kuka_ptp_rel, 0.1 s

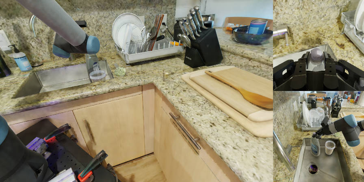R joints -162 -66 112 -187 -77 -10, 602 396 293, 65 44 -62, 56 -83 0, 28. Camera 64 -405 509, 66 52 -54, 59 -81 -6

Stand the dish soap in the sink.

PTP_REL {A1 0.01, A2 0.62, A3 0.16, A4 -0.81, A5 -0.01, A6 0.01}
GRIP(0.0)
